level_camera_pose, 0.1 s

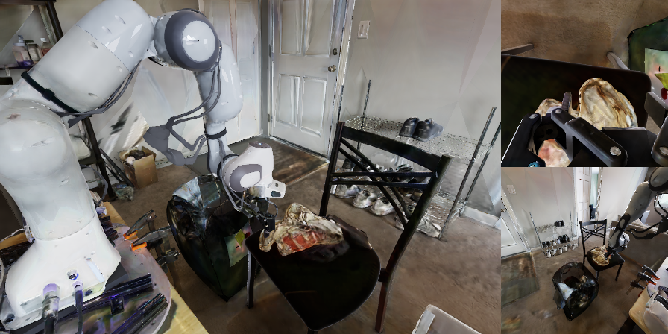R 19 648 742, -2 100 -2, -59 0 81, 88. Camera 483, -1 46 89, 100 2 0
R505662435498600498441500581088

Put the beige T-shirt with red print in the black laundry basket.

R506676437501600501440500580088
